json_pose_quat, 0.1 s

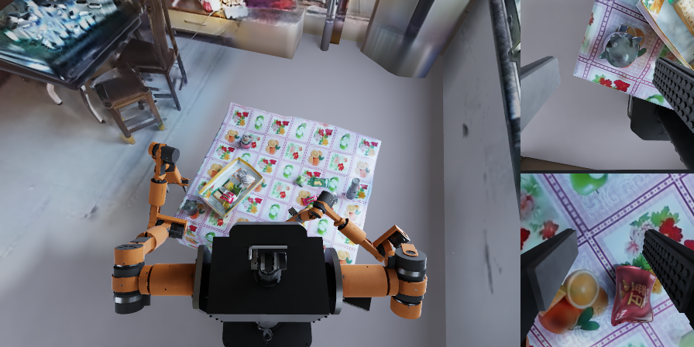R 363 -107 64, 26 24 -94, 61 -79 -4, 53. L 453 408 209, -2 1 -100, 1 -100 -1, 72. Camera -143 2 1418, 49 2 -87, 1 -100 -2
{"right": {"position": [0.363, -0.107, 0.064], "rotation": [0.075, -0.932, -0.316, -0.163], "gripper": 0.053}, "left": {"position": [0.453, 0.408, 0.209], "rotation": [0.004, -1.000, -0.006, 0.010], "gripper": 0.072}}

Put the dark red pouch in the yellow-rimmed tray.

{"right": {"position": [0.336, -0.153, 0.060], "rotation": [0.048, -0.942, -0.296, -0.149], "gripper": 0.054}}
